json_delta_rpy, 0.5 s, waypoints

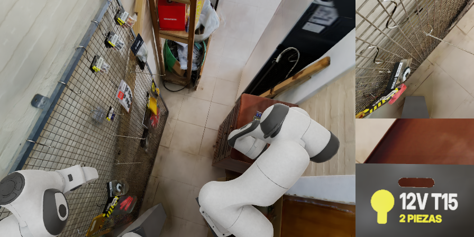R 195 -593 64, 2 -2 -100, -11 -99 1, 40. L 321 233 501, -2 0 -100, 1 -100 0, 78. Camera 169 -118 1219, 29 -13 -95, -44 -90 -2

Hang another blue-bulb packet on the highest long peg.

{"right": {"position": {"x": 105.5, "y": 130.9, "z": 174.1}, "rotation": {"roll": 0.6, "pitch": -3.0, "yaw": 25.1}, "grip": 0.48}}
